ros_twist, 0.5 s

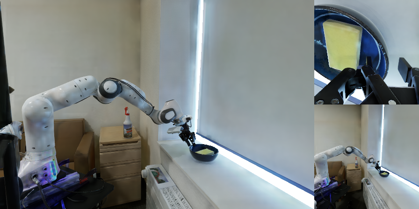R 653 -567 119, 18 -43 -89, 47 83 -30, 47. Camera -390 -822 528, 88 45 -12, 45 -89 2

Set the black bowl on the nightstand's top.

twist: {linear: {x: 0.005, y: -0.011, z: -0.019}, angular: {x: 0.01, y: 0.00, z: 0.00}}
gripper: {position: 0.004}
